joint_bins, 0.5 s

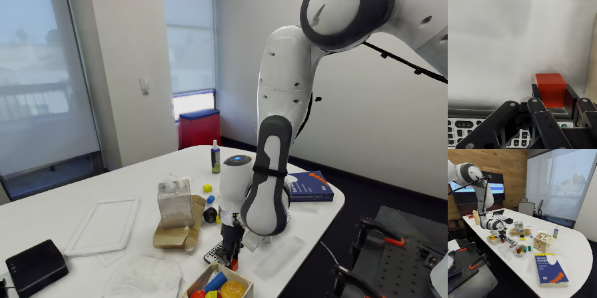R joints 9 50 0 -126 -13 179 18, 499 97 29, 5 1 -100, -5 100 0, 30. Camera 150 529 609, 61 -71 -36, -77 -64 -2

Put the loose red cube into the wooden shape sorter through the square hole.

119 83 136 104 129 105 125 0
